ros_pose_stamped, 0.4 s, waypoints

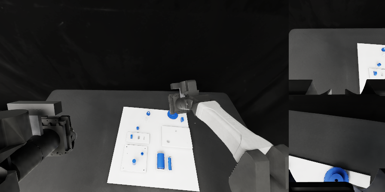R 539 -181 60, 57 7 -82, 12 -99 0, 50. L 341 248 235, 76 -1 -64, -2 -100 0, 27. Camera 187 33 632, 63 -6 -77, -5 -100 4
right_pose: {position: {x: 0.5392, y: -0.1813, z: 0.0603}, orientation: {x: -0.951, y: -0.059, z: -0.302, w: 0.019}}
right_gripper: {position: 0.0503}
left_pose: {position: {x: 0.3414, y: 0.2478, z: 0.2349}, orientation: {x: 0.907, y: -0.008, z: 0.421, w: 0.002}}
left_gripper: {position: 0.0271}

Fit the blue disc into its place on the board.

right_pose: {position: {x: 0.5434, y: -0.1775, z: 0.0343}, orientation: {x: -0.955, y: -0.061, z: -0.291, w: 0.018}}
right_gripper: {position: 0.0499}
left_pose: {position: {x: 0.3415, y: 0.2476, z: 0.2349}, orientation: {x: 0.907, y: -0.007, z: 0.421, w: 0.000}}
left_gripper: {position: 0.0268}
